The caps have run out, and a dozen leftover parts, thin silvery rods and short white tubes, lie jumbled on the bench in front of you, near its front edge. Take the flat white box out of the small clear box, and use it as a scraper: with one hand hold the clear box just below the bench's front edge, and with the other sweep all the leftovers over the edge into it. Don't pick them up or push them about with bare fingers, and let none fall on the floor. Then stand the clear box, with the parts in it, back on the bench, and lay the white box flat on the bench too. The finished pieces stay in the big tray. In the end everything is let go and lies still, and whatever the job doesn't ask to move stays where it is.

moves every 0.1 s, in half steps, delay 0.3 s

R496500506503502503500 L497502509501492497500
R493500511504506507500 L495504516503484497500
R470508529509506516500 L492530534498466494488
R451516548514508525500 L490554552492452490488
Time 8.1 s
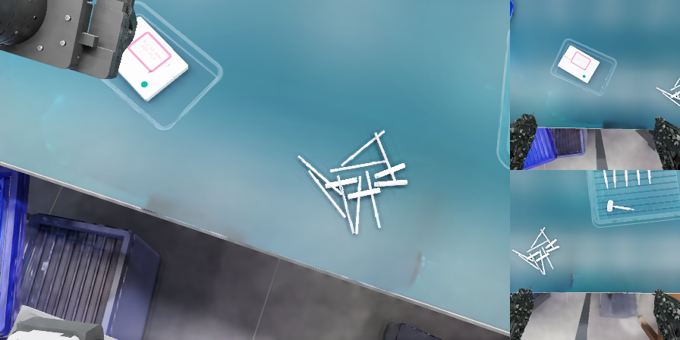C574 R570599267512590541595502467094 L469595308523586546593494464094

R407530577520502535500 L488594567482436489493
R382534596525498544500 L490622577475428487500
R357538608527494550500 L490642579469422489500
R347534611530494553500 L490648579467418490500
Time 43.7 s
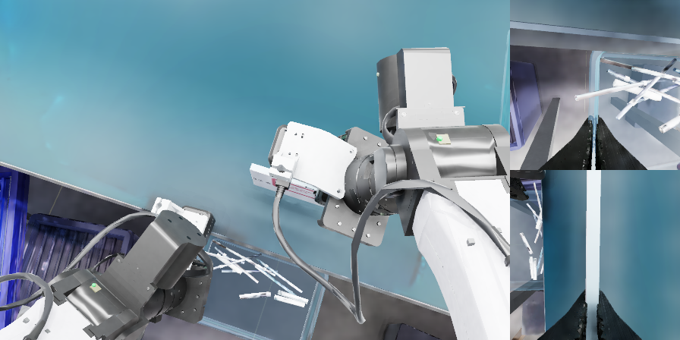C574 R525651285471595513532497595007 L485685266537589525590472466004

R501498496
R499498496
R498500494
R498500494
R500500494
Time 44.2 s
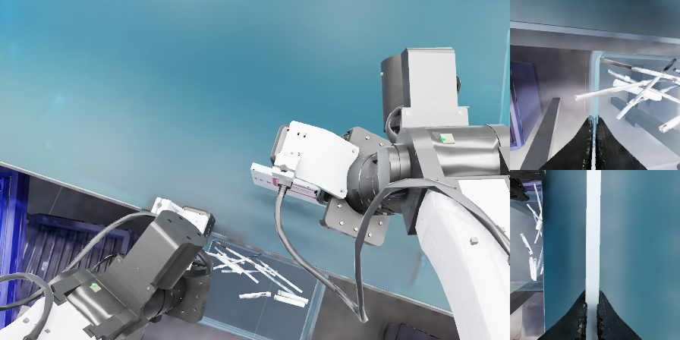C574 R525651286470594513532497595007 L485685266537589525590472466004

R501498497
R500496500
R500494500
R500496500
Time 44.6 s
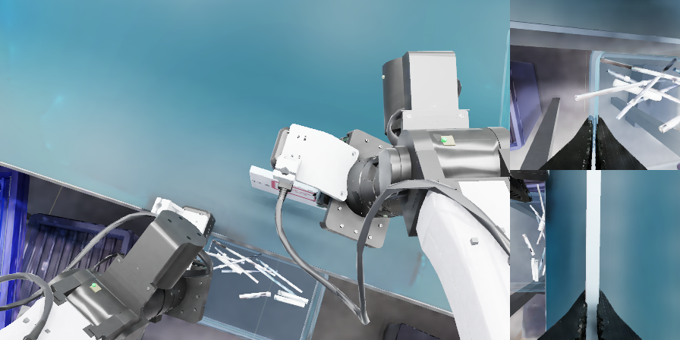C574 R525652285469594512531498595007 L485685266537589525590472466004

hold
hold
hold
hold
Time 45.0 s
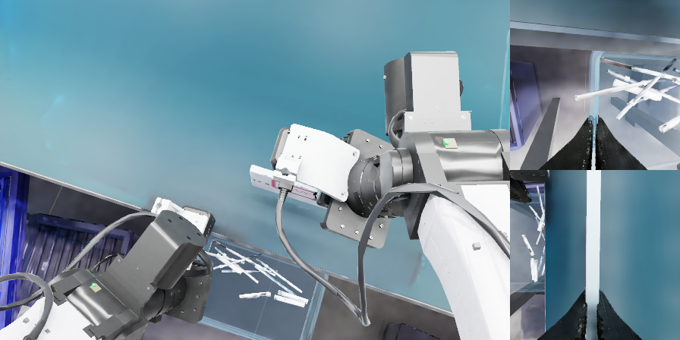C574 R525651285468594513531497595007 L485685266537589525590472466004

R497500497495502504494 L500504481489492504497
R494500496492506509494 L499506460475482508497
R497498497484518522494 L507506437467490515497
R502498499476530535494 L512502427465498520497
R517502507465548547494 L493482439468500525497
R525506513456558557494 L469466451473496528497
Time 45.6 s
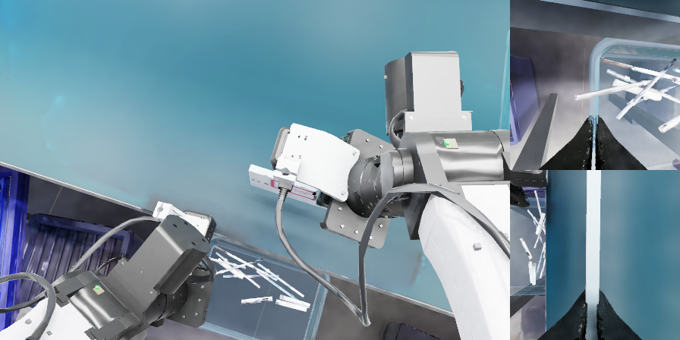C574 R524651285467593513532498595007 L486686263536591521590471469004

R530508515450566565494 L470432472483492520497
R533506518447572570494 L482406485491494511497
R532506515447574574494 L498388494497502505497
R532506515445574575494 L505384496499508503497
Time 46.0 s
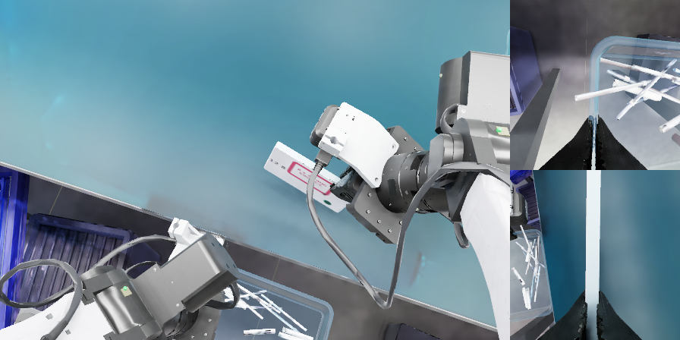C574 R529652286451586513552517584007 L487684255528596508592475470004

R530506513447574576494 L506404519506518498497
R528506514447574576494 L511420545512526492497
R525512506450568573494 L492452585515522493497
R521520501453564568494 L481468616517516494497
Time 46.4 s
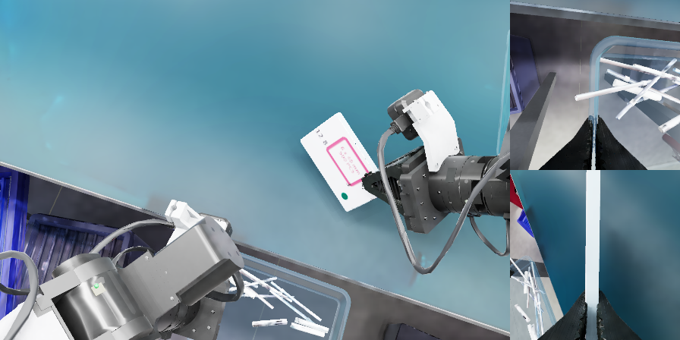C574 R536655288432571519568551552007 L490666258533594511591472468004

R513522496459548556494 L475478635517512494497
R507520496468536544494 L480482644519514494497
R502512499480522530494 L485476652522514491497
R497512497486514521494 L485474659526514489497
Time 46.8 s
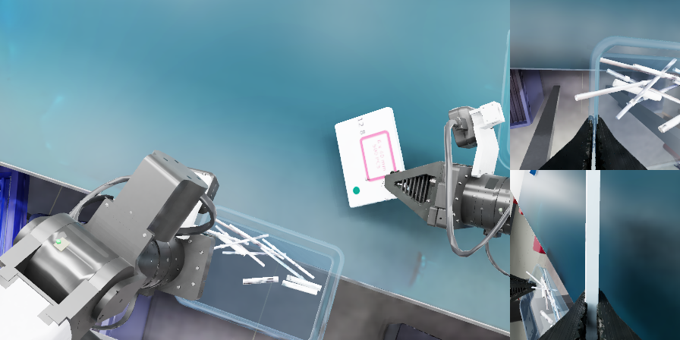C574 R540656287422554532560579515007 L486661271534593517591473469004

R496510499489508516494 L486476650524510490497
R496508501492504513494 L486480637522508491497
R499516504495502510494 L498492602518508492497
R500524506498502507494 L504502575516506492497
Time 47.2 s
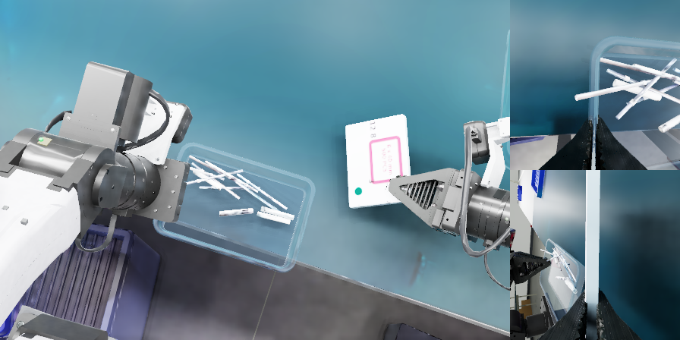C574 R541657287420548537552585502007 L479662292533592520592473470004

R499536504498502507494 L511516541511506494497
R498542501496502506494 L513526525506506494497
R494540496492502509494 L509528510501506496497
R494532494492502509494 L509530495494504496497
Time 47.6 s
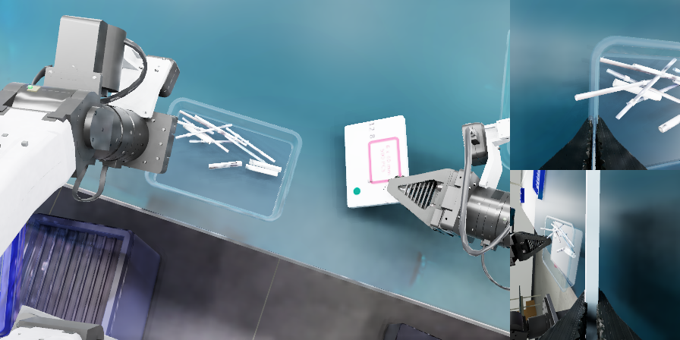C574 R541659288420546538551586502007 L476663305535590526591474469004

R496518495494502506494 L506520494494504496497
R497512497496500506494 L508512497497504497497
R497510497496500506494 L508510497
R496508495494500506494 L507510496
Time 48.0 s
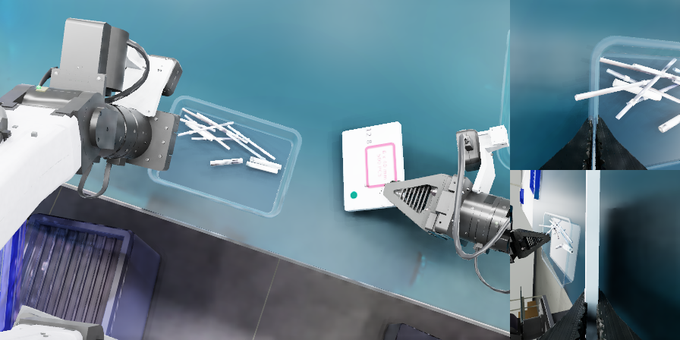C574 R540663287420546538550587500007 L476666307535590527591474467004

R497508497496500506494 L507510496
R497508497496500506494 L507510496
R497506497496500506494 L506508494
L504506494
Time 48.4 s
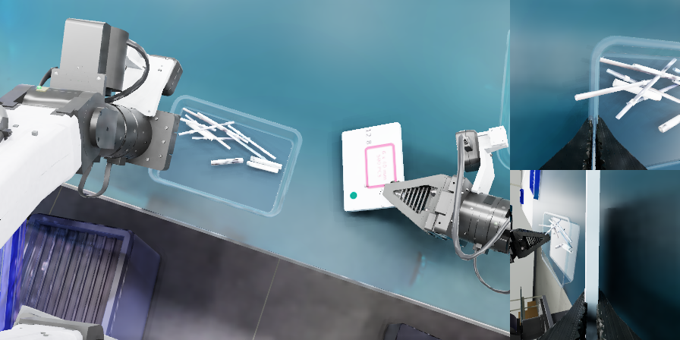C574 R540663287419546537550587500007 L476666307536590527591474467004

L502504493
R497496499 L500504494
L498504494
L499504496
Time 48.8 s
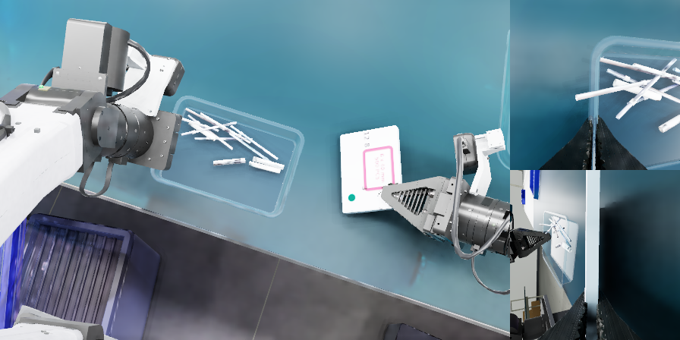C574 R540665287419545537548588499007 L477667307537589526590472467004

L499504496
L499502496
L499502496
L497502497
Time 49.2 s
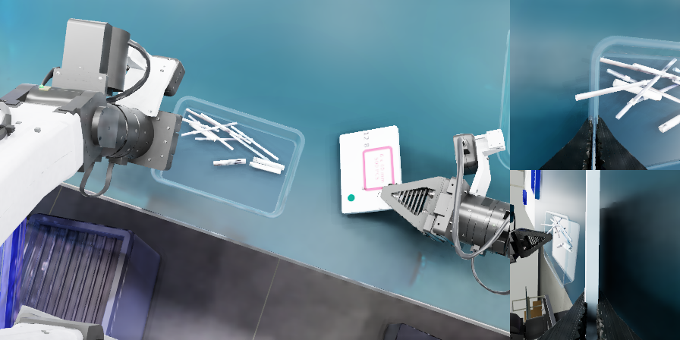C574 R540664287418544537547588498007 L477667307537589526590472466004

L497502497
L497502497
L497502497
L497502497
L497502497
R500500500500500500514 L498502486496500501517
R499500498500500500513 L495504478492500501517
R501498485500496500529 L490484470490502501513
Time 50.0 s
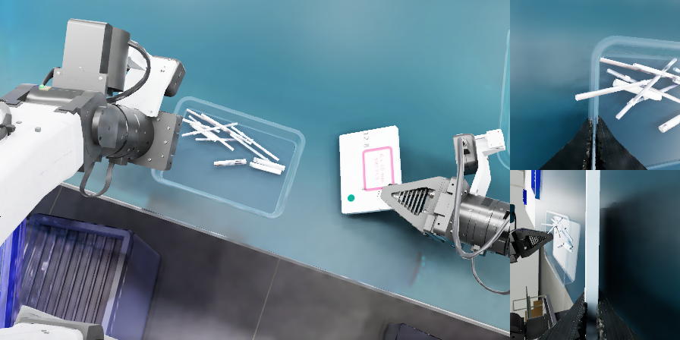C574 R540664287418544537547588498007 L477667307538589525590472466004

R504498473500492500519 L485458467489502499500
R524498465498494501515 L479430467493500498500
R542500463498496501505 L475406477
R552506466496500499500 L482390508513498496500
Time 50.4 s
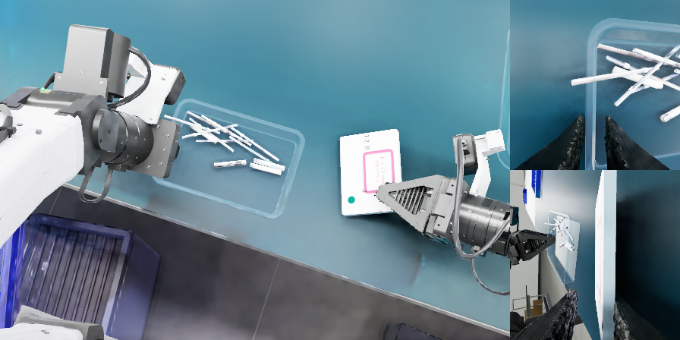C574 R540664286418544536547588499032 L477668303537591521590472466020

R553508470494502500500 L485390524519496494500
R525492468488498502500 L492418521517496494500
R504476467483496506500 L497442518513498494500
R491448472485494505500 L504458513510498492520
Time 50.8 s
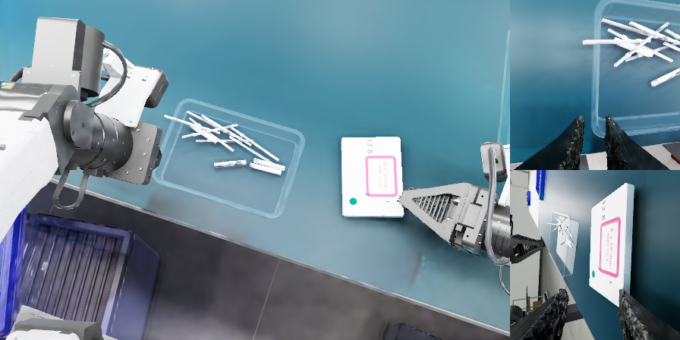C574 R548663284418542539546589501041 L472659300535592519590472467020

R491428478488496502500 L506462517510498492520
R498426486496496495500 L505460522512498492520
R504432492501496489500 L506460523514498491511
R503458491499496490500 L506460523515498493506
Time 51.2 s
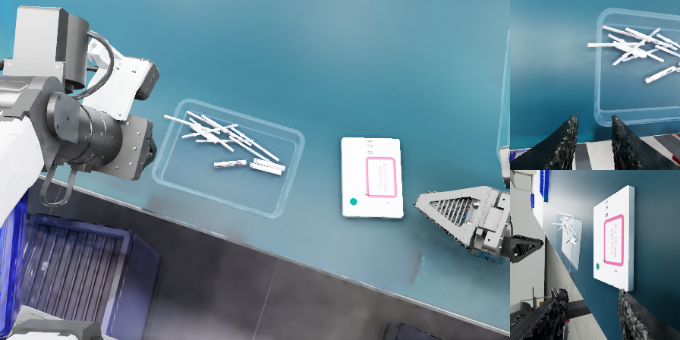C574 R550659282417541538543590498041 L471655299535592520590473467034

R500482487496498493500 L507464521513498494500
R497492484494498496500 L507476515509498495500
R497494484494498496500 L504490507
R497494484494498496500
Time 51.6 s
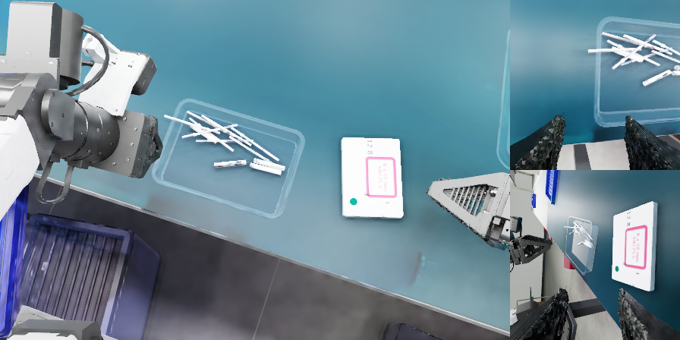C574 R551650283418541539545589500041 L471652301536591523590473467050

R497494484494498494500
R498496486496498495500
R498498488
R497504491
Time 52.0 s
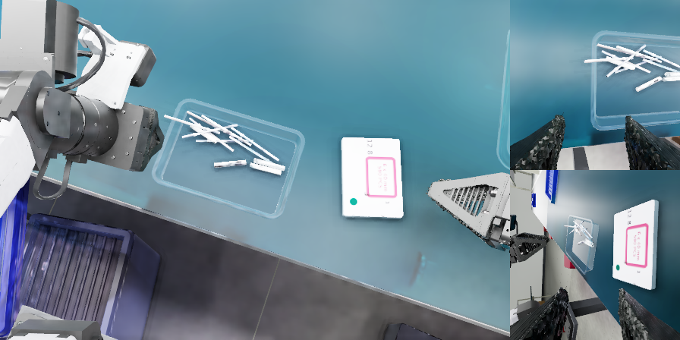C574 R551650283418542538545589500041 L472650302537589525590472465050

R496506495
R497504497
hold
hold
